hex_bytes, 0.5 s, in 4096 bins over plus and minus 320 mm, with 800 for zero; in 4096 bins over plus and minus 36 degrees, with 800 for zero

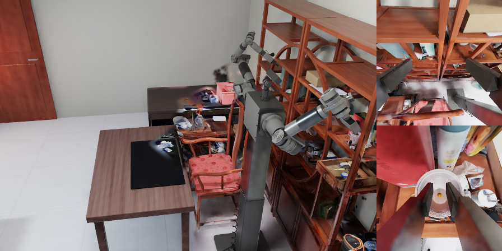R 1079 1089 1793, 62 78 10, 15 1 -99, 18. L 702 877 2529, 78 62 8, 13 -3 -99, 80. Camera 1428, 0 50 87, 100 0 0

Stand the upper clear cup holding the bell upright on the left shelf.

8248037BE7FF8957F3CA8800800800800800800006
